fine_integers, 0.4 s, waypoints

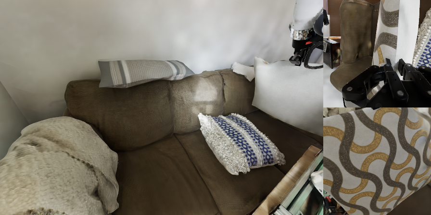R 367 -291 775, -12 -60 -79, 0 80 -60, 19. Camera 148 672 937, 69 -45 -57, -51 -86 6
36701,-29072,77531,-584,-28735,9635,1900

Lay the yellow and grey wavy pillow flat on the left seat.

36533,-22281,78704,-451,-29112,9579,0
